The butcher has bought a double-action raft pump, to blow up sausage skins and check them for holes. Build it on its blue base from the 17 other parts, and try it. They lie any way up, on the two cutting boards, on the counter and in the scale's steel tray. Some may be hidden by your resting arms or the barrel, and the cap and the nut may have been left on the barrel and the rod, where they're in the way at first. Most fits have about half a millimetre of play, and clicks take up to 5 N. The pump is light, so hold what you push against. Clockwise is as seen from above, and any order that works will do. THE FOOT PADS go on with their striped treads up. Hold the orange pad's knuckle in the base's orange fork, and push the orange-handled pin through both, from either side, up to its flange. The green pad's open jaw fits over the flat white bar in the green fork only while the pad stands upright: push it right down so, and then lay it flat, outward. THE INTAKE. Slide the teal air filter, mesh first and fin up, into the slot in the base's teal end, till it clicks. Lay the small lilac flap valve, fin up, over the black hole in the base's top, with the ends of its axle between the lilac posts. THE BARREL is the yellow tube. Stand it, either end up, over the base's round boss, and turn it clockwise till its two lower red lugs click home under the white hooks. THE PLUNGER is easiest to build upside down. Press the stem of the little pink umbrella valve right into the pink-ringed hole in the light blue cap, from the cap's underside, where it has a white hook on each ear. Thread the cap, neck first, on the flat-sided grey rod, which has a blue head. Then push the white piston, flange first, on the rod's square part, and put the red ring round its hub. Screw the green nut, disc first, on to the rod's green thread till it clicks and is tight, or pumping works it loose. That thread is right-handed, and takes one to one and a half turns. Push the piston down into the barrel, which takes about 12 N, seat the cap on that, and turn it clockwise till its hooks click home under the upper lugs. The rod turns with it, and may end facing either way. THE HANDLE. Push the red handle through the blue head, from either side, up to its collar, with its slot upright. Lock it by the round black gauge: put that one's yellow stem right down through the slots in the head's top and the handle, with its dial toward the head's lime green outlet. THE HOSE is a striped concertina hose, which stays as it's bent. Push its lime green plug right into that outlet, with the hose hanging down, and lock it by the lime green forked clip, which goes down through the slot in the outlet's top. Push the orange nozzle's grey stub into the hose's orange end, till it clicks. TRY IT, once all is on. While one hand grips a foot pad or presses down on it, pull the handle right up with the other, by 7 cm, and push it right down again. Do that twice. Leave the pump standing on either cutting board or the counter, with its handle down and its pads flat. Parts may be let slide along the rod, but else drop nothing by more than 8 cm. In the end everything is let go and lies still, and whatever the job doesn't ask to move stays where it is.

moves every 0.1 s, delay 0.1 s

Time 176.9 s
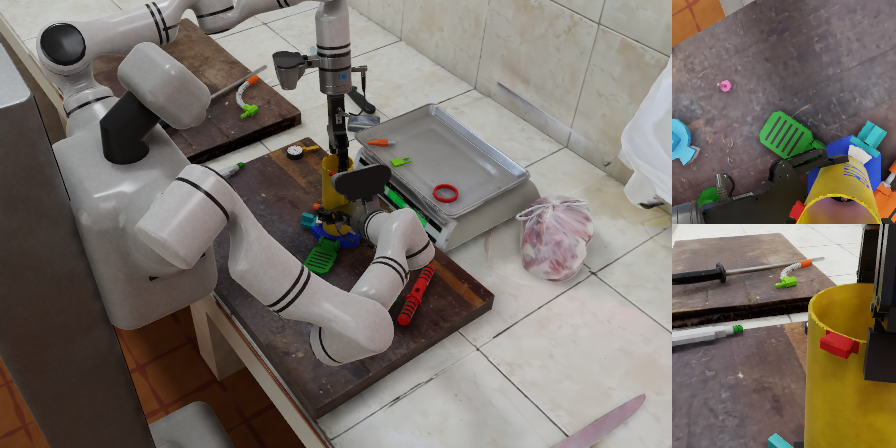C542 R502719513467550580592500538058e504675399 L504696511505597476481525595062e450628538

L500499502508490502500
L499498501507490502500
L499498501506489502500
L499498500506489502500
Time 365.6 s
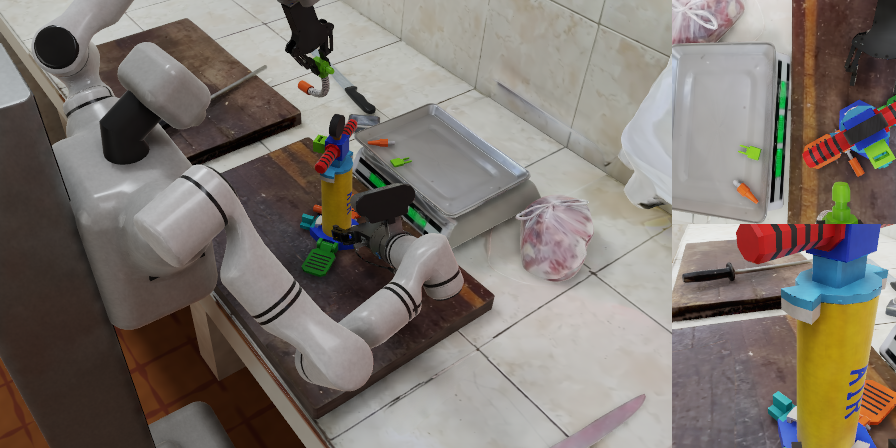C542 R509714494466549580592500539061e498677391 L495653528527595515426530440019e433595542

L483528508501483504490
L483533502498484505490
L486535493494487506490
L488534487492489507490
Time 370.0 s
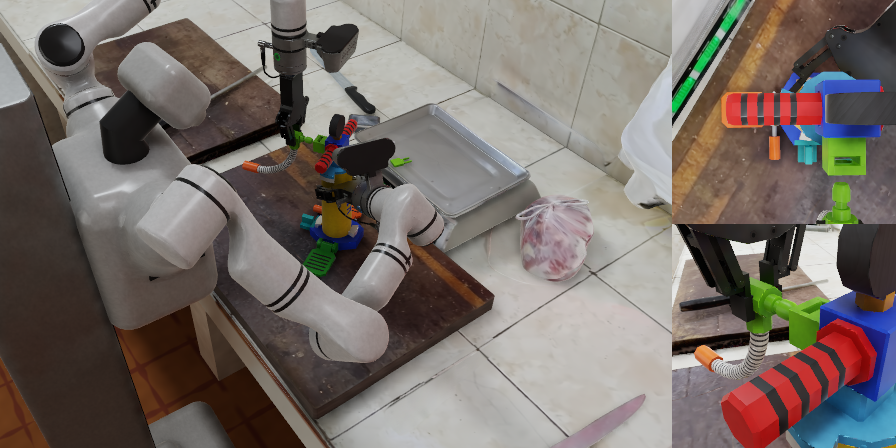C542 R502704511465549580592500540059e503676400 L483684519499600500459500409019e440609546

R500501500500500500486
R500501500500500500486
R500500500500500500486
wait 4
L501501499
L502501499501500499490
L504501498
L506500498
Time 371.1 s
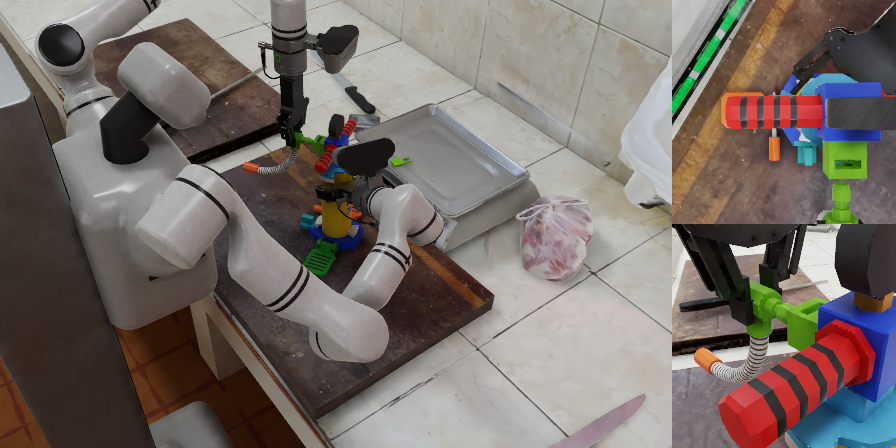C542 R502705511465549580592500540058e503677401 L483685519499600500460500408019e440609546

L507500497
L507499497
L507499497
L508500497
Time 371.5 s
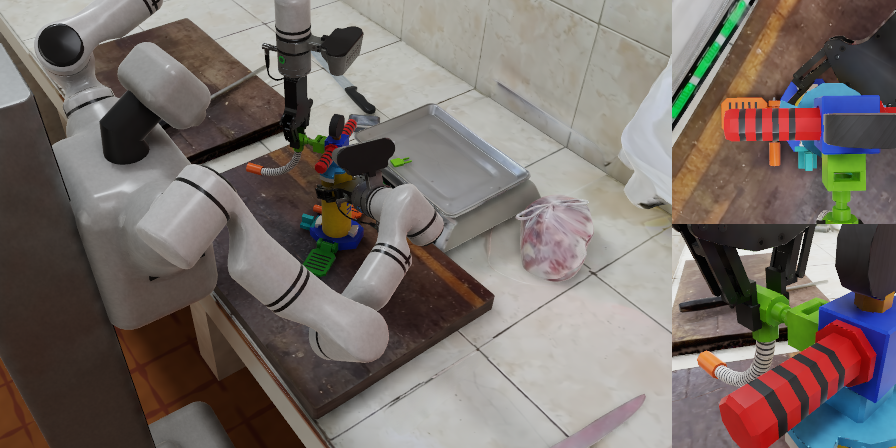C542 R502705511465549580592500540058e503677401 L485685518499600501460501409020e442609544

L508500497
L510500497
L511501496
L507500497
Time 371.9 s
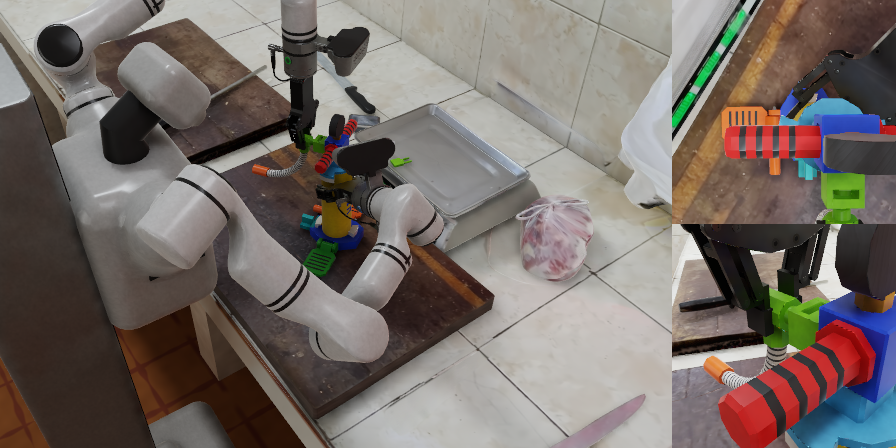C542 R502705511465549580592500540058e503677401 L488685516499600501460501409020e443609542

L506500498
L505500498
L503500499
hold
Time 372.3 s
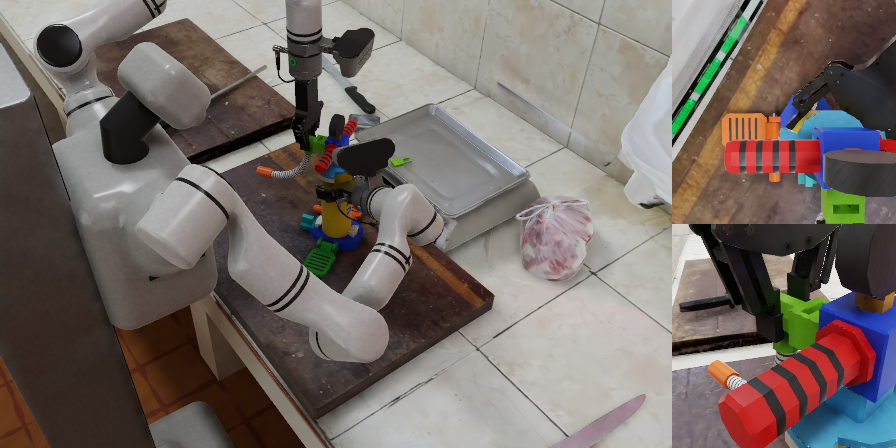C542 R502705511465549580592500540058e503677401 L489685516499600501460501408020e445610540

hold
hold
L501500500500500500514
L501500500500500500510
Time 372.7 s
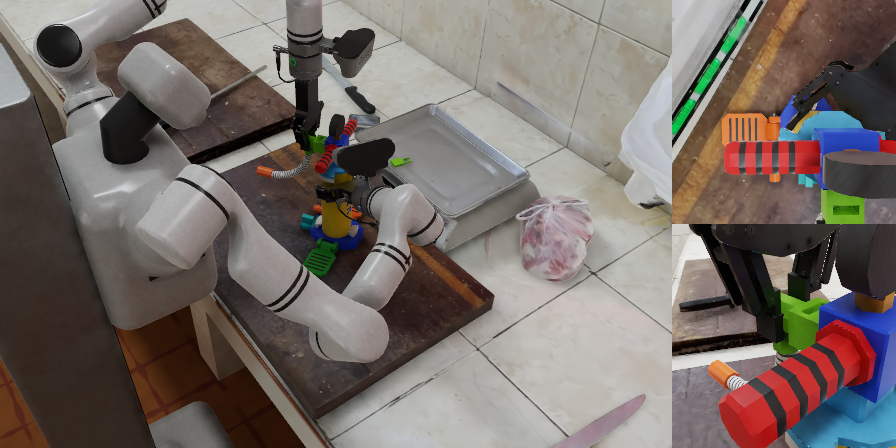C542 R502705511465549580592500540058e503677401 L490685515499600501460501409020e445610540

L501500500500500500507
hold
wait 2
L500489500
L499481500
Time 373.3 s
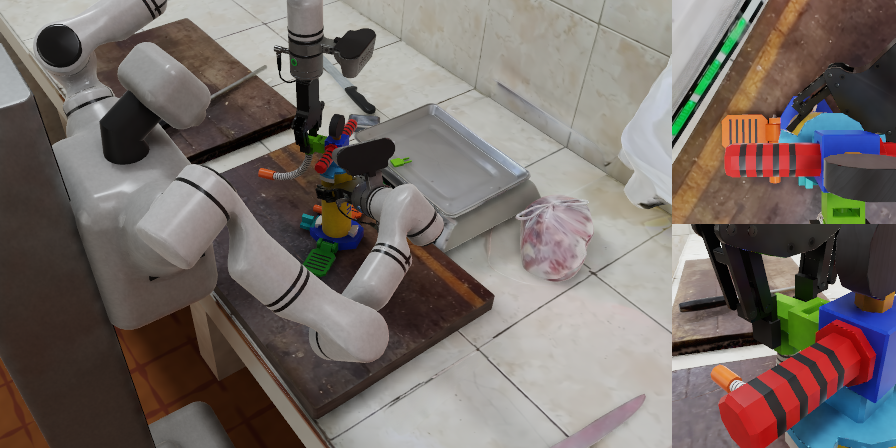C542 R502705511465549580592500540058e503677401 L490684516499600501460501409029e445609540

L500479499
L497484501
L494488502
L493491503
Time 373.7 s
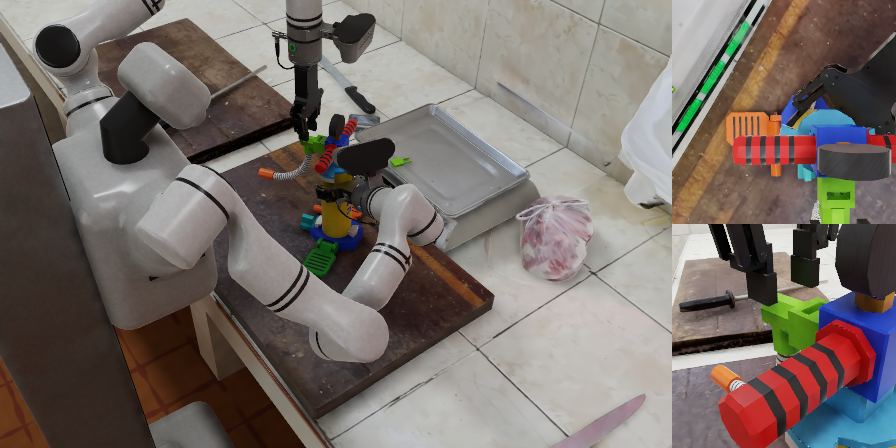C542 R502705511465549580592500540058e503677401 L489678516499600501460501409029e444606538

L494493502
L494494501
L494495501
L495495501
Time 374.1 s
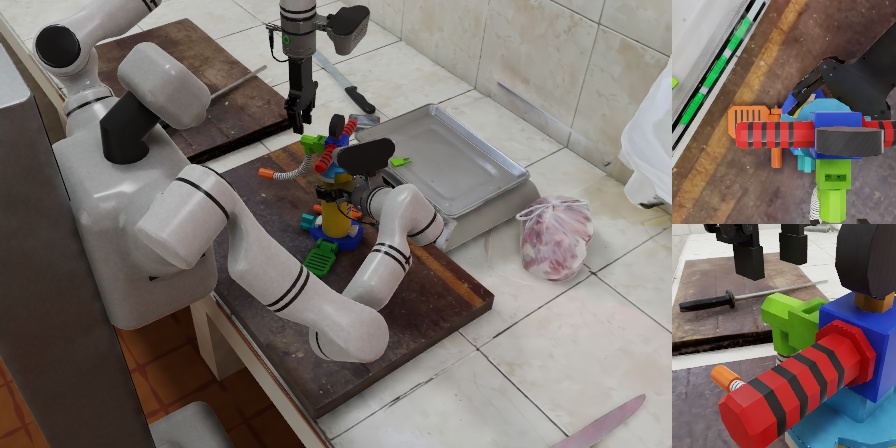C542 R502705511465549580592500540058e503677401 L487675517499600501459501409029e443605540

L495495502
L496496501
L498498500
hold
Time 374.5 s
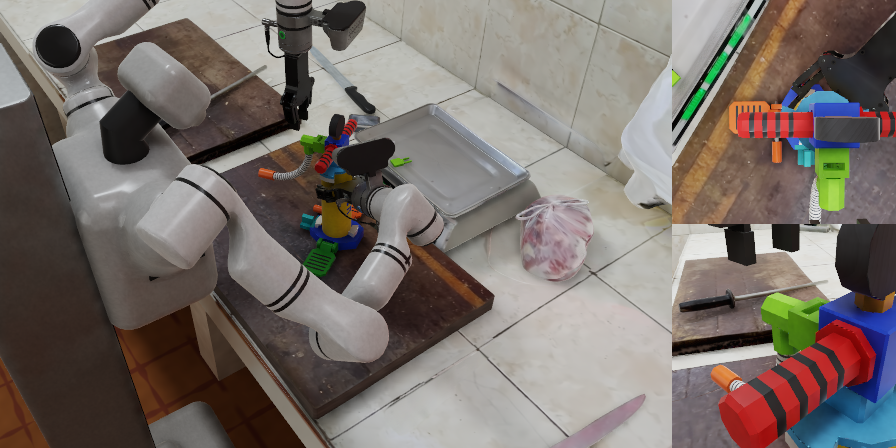C542 R502705511465549580592500540058e503677401 L486674518499600501460501409029e442604540

hold
R500501500500500500514
R500500500500500500505
hold
